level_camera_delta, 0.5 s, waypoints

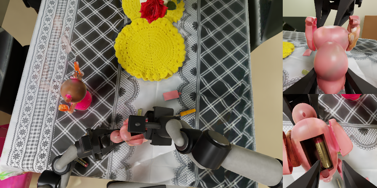R 46 668 102, -52 84 17, 7 -16 98, 32. L -29 715 71, 95 -6 31, 31 1 -95, 36. Base. Camera 804, 5 96 28, 100 -5 0

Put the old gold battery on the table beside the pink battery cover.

R492506502500499500492 L499502499499500500464 B500500500
